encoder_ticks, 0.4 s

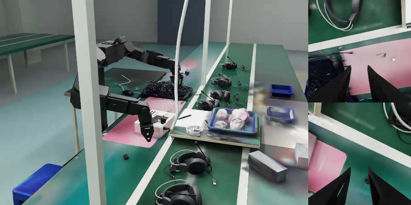R joints -48 63 63 -86 -73 6 70, 430 -393 90, 11 8 -99, 44 -90 -3, 42. L joints 30 -65 -39 114 66 28 -78, 380 353 158, 26 -5 -96, -17 -99 0, 40. Camera 954 -1725 812, -33 88 -34, 94 35 0
1504,2764,2768,1071,1217,2113,2839,42,2389,1310,1603,3345,2799,2364,1161,40

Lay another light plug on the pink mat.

1456,2658,2738,1096,1230,1997,2904,42,2389,1310,1603,3345,2799,2364,1161,40
